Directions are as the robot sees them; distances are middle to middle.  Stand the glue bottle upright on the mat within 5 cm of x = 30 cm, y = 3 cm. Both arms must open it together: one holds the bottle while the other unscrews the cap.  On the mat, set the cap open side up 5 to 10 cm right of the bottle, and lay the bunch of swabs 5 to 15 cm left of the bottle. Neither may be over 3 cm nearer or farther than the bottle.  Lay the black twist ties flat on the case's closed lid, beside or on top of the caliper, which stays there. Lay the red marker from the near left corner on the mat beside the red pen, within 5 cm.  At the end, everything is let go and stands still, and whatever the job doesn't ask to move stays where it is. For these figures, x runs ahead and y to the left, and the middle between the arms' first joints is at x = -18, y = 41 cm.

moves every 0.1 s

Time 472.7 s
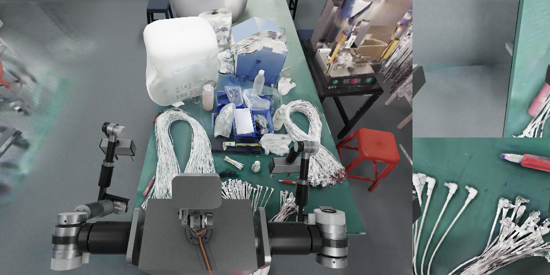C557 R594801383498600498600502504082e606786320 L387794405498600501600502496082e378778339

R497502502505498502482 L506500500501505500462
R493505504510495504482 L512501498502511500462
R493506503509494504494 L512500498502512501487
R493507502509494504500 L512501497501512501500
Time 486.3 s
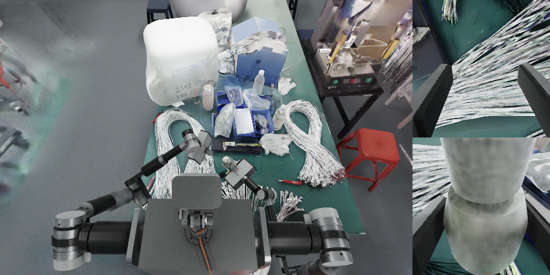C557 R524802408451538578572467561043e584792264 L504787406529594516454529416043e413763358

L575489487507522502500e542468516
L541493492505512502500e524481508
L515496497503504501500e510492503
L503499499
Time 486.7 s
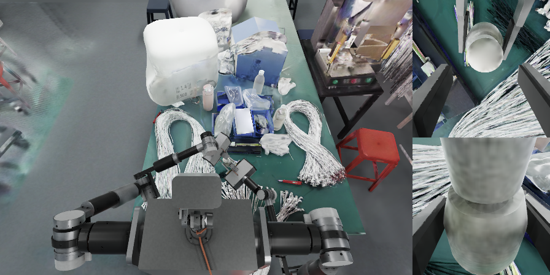C557 R524802408451538578572467561043e584792264 L520785403530594517441532426043e424755361

hold
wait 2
L501504501
L502507501
L502508501
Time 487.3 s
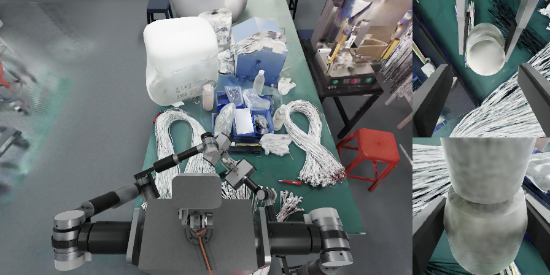C557 R524802408451538578572467561043e584792264 L521786403530594517441533426043e424755361

L503507501
L502507501
L502506500
L501505500
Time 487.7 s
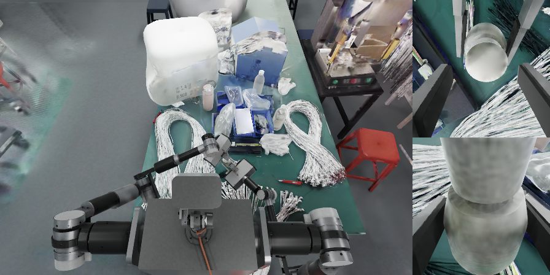C557 R524802408451538578572467561043e584792264 L521789404530594517441533426043e424756361

L501504501
L502504500
L501504500
L501504500
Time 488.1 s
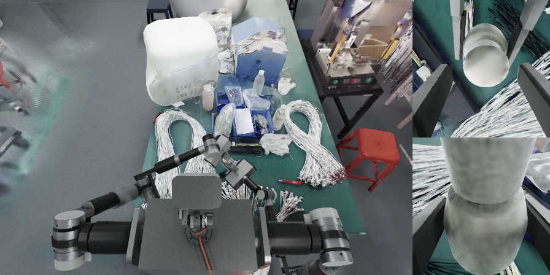C557 R524802408451538578572467561043e584792264 L522791404530594517441533426043e424756360

L501503500
L501503500
L501503501
L501503501
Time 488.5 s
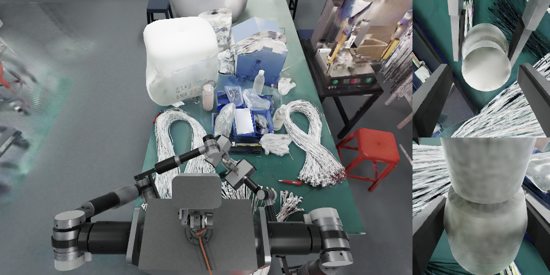C557 R524802408451538578572467561043e584792264 L522792404530594517441533426043e424757360

L501502500
L501502500
L501503500
L501503500e504503496
